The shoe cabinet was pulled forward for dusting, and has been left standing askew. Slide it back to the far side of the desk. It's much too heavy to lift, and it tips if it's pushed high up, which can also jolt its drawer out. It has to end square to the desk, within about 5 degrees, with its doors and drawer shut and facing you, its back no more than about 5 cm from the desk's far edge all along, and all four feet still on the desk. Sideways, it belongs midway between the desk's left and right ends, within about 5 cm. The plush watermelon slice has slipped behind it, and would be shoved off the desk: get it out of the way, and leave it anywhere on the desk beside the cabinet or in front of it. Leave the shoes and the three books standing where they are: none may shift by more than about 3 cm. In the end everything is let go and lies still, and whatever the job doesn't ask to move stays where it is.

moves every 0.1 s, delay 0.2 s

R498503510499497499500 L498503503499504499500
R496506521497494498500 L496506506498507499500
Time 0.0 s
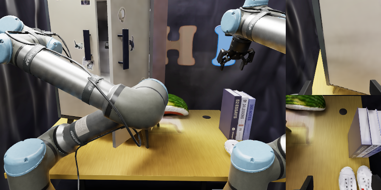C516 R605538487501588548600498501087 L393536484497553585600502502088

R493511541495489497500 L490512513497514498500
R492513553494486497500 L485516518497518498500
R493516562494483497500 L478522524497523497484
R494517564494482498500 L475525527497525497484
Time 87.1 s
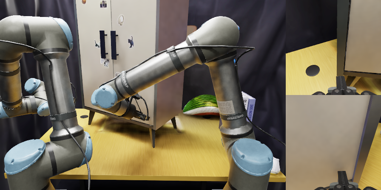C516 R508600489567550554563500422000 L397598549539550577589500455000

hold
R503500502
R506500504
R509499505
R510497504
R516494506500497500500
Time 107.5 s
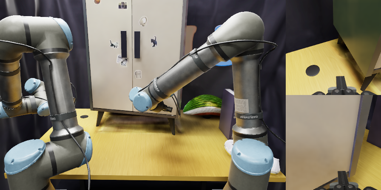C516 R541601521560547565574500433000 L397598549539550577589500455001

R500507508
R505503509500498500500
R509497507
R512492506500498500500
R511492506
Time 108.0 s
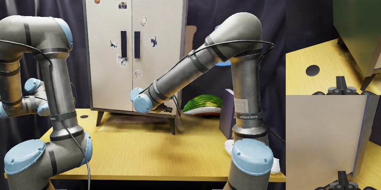C516 R541602523558547566575500434000 L397598549539550577589500455001

R517488509500497500500
R500500500500500500500
R500500500
R486509493
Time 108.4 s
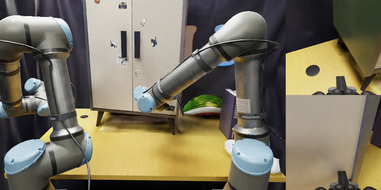C516 R546599526556548568577500436000 L397598549539550577589500455001

R492504498
R497502498
hold
hold
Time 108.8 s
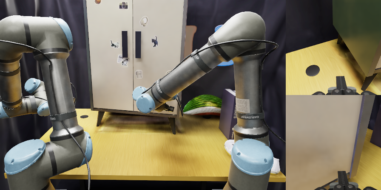C516 R543602524557548567576500435000 L397598549539550577589500455001

R499502503
R498504506501500499500
R502501507
R507496507501499499500
R511492506
R512492506500498500500
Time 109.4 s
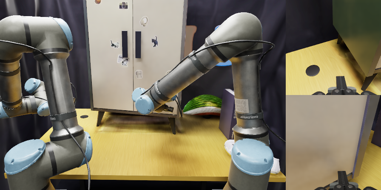C516 R543602525557547567576500435000 L397598549539550577589500455001

R516488509500497500500
R523482513501496500500
R528479519501496500500
R500500500500500500500
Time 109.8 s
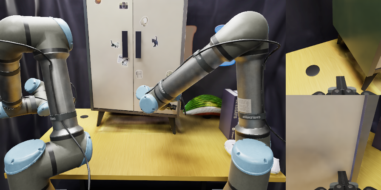C516 R546600526556547568578499437000 L397598549539550577589500455001

R500500500500500500500
R481512488
R484508492
R497502498
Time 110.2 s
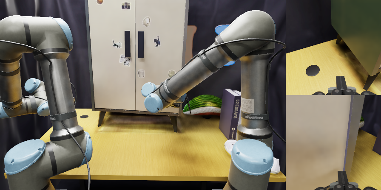C516 R547599527555548569579499438000 L397598549539550577589500455001

hold
hold
R500506510
R499512519501499500500
R503508520
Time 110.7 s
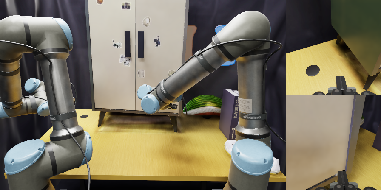C516 R546600527555548569579499438000 L397598549539550577589500455001

R507499512501498500500
R511492506
R512492506500497500500
R516488509500497500500
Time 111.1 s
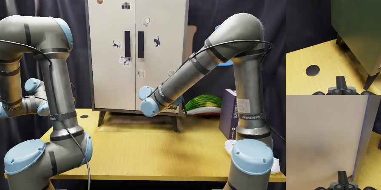C516 R548601533553547570580500440000 L397598549539550577589500455001

R500500500500500500500
R500500500
hold
R498502496
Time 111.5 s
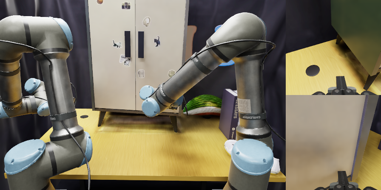C516 R548601532553548570580500440000 L397598549539550577589500455001

hold
hold
R502499502500501499500
R503499504
R506496506501500499500
